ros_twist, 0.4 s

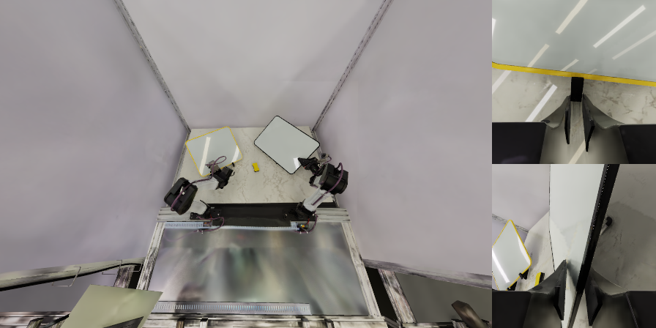R 365 -355 98, 93 36 -6, 19 -61 -77, 19. L 275 255 30, 68 49 -55, 61 -79 5, 13. Camera -165 16 949, 50 2 -86, 1 -100 -2

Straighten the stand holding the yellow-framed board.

right_twist: {linear: {x: -0.009, y: 0.015, z: 0.028}, angular: {x: 0.11, y: 0.00, z: 0.04}}
right_gripper: {position: 0.007}
left_twist: {linear: {x: -0.001, y: -0.001, z: -0.001}, angular: {x: -0.01, y: 0.01, z: 0.00}}
left_gripper: {position: 0.046}
